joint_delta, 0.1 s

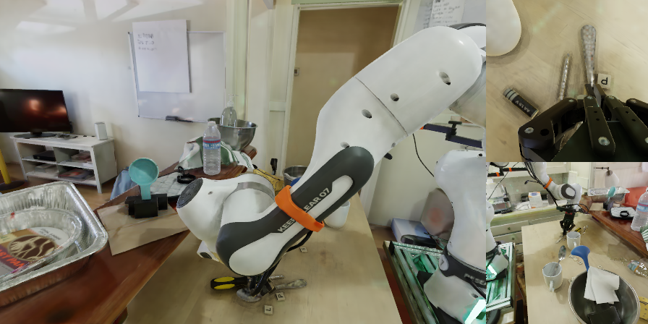R joints 54 39 -36 -107 12 108 -26, 462 143 23, -43 -32 -84, -59 80 0, 8. Camera 411 593 516, 27 -90 -34, -96 -29 3

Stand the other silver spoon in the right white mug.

R517421465455456474499492
